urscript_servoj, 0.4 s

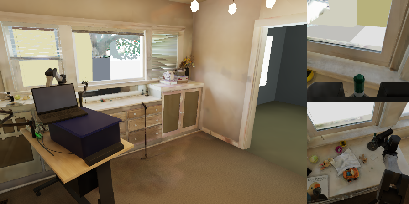R joints -48 120 78 25 -47 -13, 455 -331 132, 98 0 -20, 0 -100 1, 14. Camera -2247 705 617, 64 -72 -27, -75 -67 0
servoj([-0.8388, 2.0864, 1.3653, 0.4304, -0.8161, -0.2197])
rq_move(208)

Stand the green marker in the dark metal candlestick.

servoj([-0.8383, 2.1150, 1.3685, 0.4336, -0.8139, -0.2280])
rq_move(255)
